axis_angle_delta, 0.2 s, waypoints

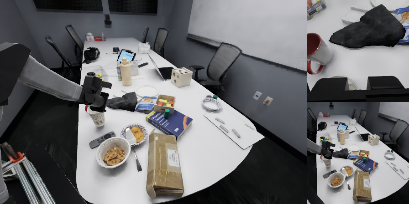R 431 233 126, 59 43 -69, 47 -87 -14, 5. Camera 163 -281 580, 67 45 -59, 58 -82 4

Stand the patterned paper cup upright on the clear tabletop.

position: -0.3 -0.9 -2.3; rotation: -0.81 0.46 -0.37 1.5; gripper: 0.3
